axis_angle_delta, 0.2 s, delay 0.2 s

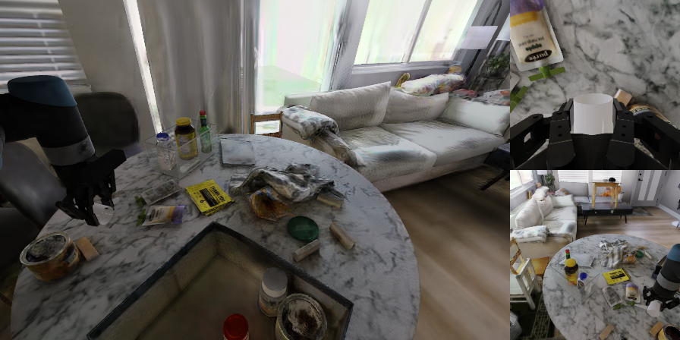R 324 51 101, -1 0 -100, -91 -42 1, 40. Camera 213 -466 494, 69 46 -56, 57 -82 2

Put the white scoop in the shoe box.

position: -0.6 -11.9 5.9; rotation: -0.38 -0.93 -0.01 0.4; gripper: 0.0
